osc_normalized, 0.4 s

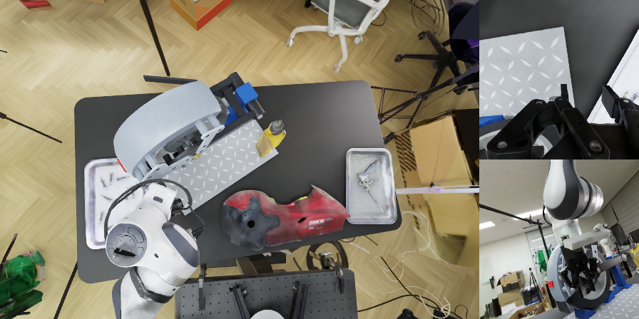R 454 278 150, 15 -2 -99, -27 96 -6, 45. Camera 461 135 904, 15 -15 -98, -13 -98 13

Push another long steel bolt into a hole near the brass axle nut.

[-0.031, 0.332, -0.099, 0.024, -0.015, -0.201, -0.12]
